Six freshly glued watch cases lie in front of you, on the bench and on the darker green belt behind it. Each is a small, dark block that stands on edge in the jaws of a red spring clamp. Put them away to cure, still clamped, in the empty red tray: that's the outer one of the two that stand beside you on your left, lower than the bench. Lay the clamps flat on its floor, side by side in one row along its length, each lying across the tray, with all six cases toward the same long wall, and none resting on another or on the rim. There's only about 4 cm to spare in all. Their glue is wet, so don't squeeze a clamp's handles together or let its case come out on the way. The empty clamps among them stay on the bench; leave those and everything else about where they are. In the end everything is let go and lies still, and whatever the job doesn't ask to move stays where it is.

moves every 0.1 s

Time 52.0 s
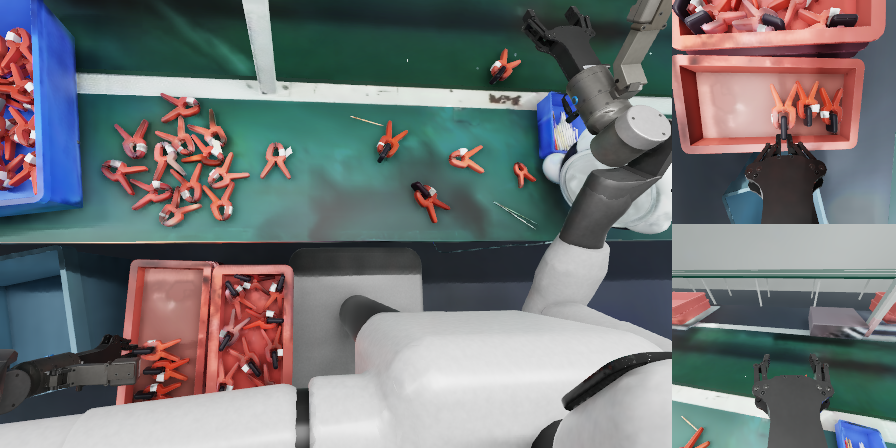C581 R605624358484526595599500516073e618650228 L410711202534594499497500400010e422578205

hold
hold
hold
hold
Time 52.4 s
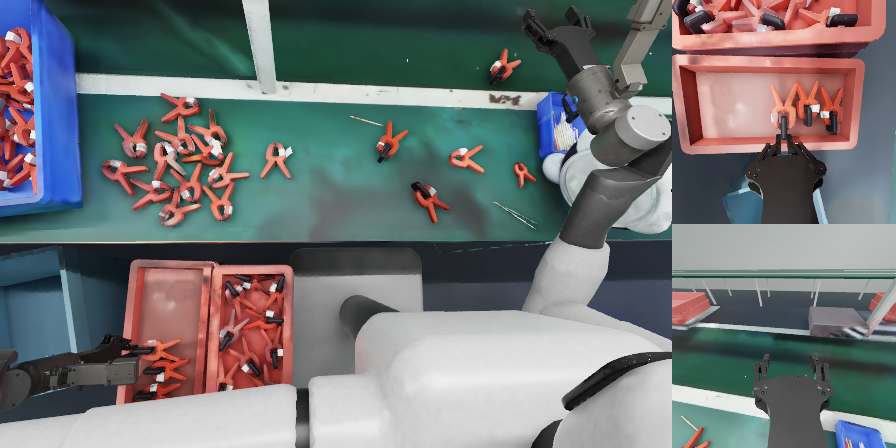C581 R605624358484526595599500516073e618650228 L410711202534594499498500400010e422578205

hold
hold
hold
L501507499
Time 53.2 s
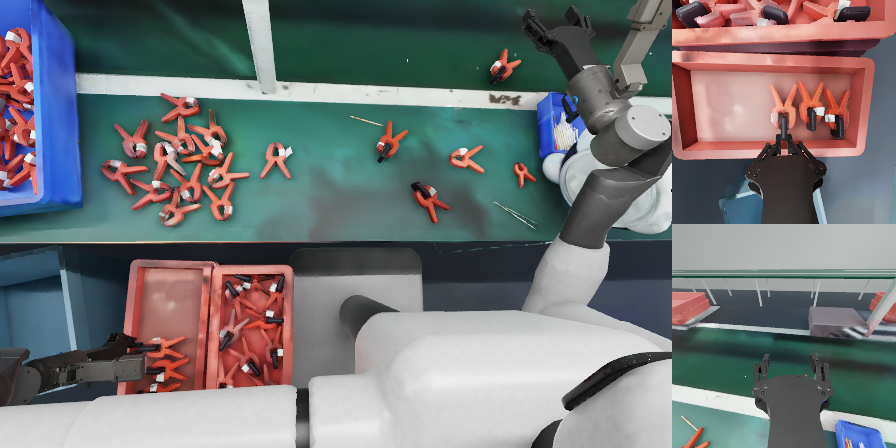C581 R605624358484526595599500516073e618650228 L411716202534594500499501400010e422582209

L499506498
L499506498
L499505497
L499505497
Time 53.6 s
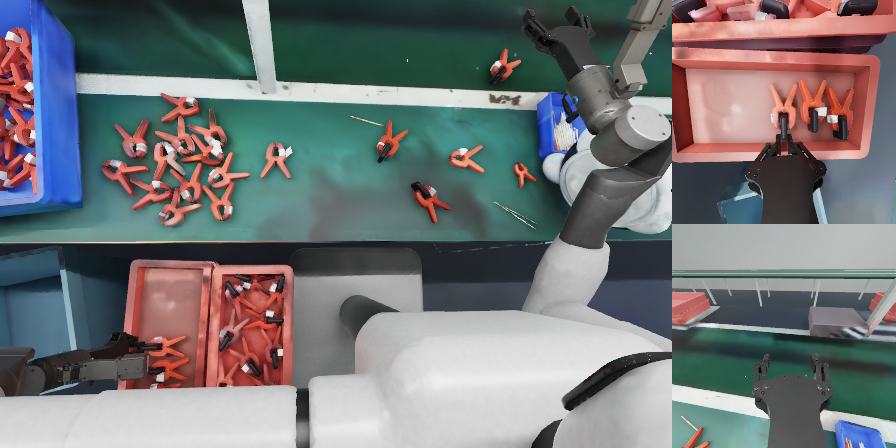C581 R605624358484526595599500516073e618650228 L411718202534594500499501400010e422585210

L499504498
L499504498
L499504498
L499502498
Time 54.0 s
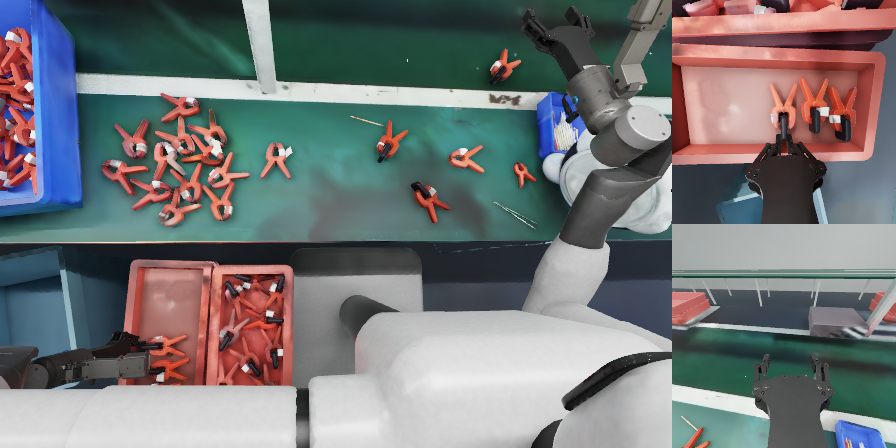C581 R605624358484526595599500516073e618650228 L410720202534594500499501400010e422586211

L500500498
L500500498500500500517
L500500498500500500517
L500500498499500500513
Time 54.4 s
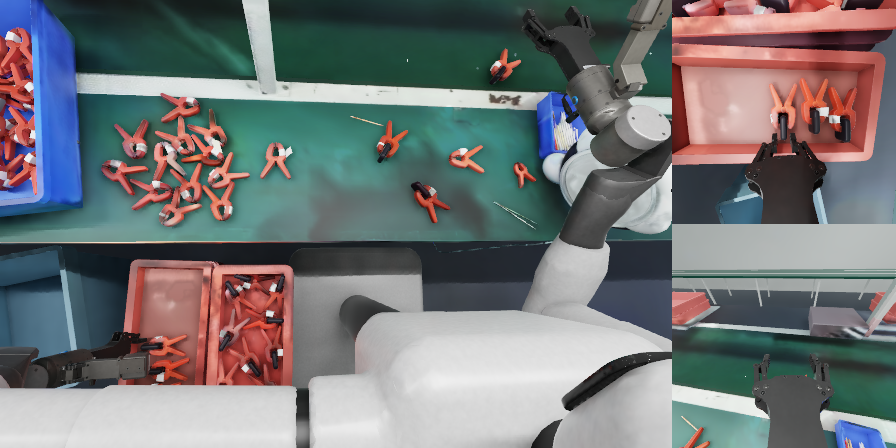C581 R605624358484526595599500516073e618650228 L410720202534594500499500400024e422587211

hold
hold
hold
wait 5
R499503491499497496468 L500487499
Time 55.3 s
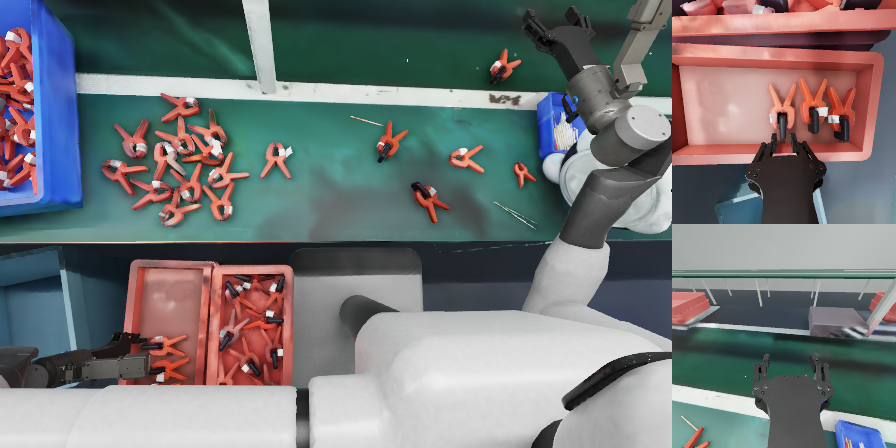C581 R605624357483527595598499517067e619650228 L411719202534594499499500400025e422585210

R497507483497494491468 L500475499
R497508480496494490480 L504469506499504499500
R496507481497494490500 L511468512497507497500
R497505487498495493500 L510478515499505497500
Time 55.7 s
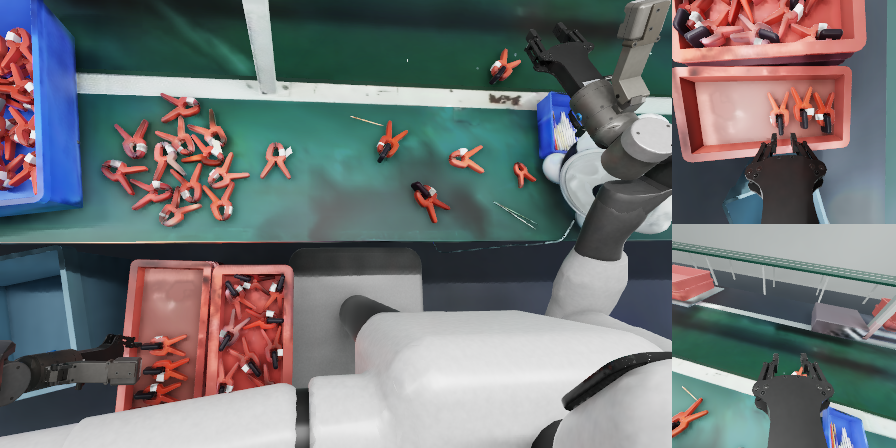C581 R604627350480533592596488526041e628649224 L413707202536593493493495400025e423574202

R497506487498495493500 L513481516499505497516
R496507484498494491500 L519478514497507497516
R497505489498496494500 L513485514500504498509
R497505490498495494500 L514487514500503498500e502489499
